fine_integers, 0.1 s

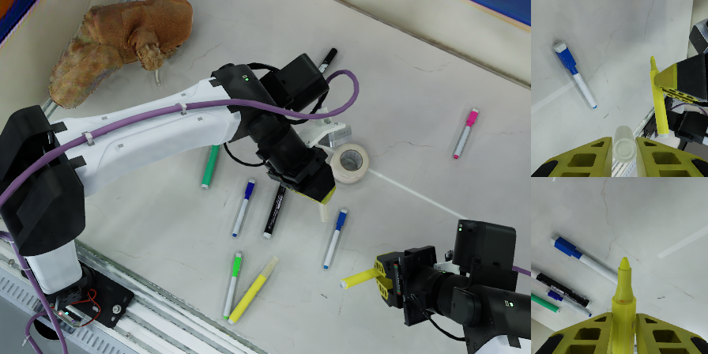R 268 -146 88, 4 46 -89, -75 -57 -33, 14. L 319 -4 135, -19 -76 -63, -14 -61 78, 13. Camera 148 2 758, 24 13 -96, 48 -88 0
26802,-14597,8771,-24326,11184,2252,1386,31930,-442,13521,22380,-2644,-1348,1330

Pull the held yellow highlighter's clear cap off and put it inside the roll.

33874,-16921,8311,-24647,16605,307,0,38513,3797,12926,25512,-4222,2747,0
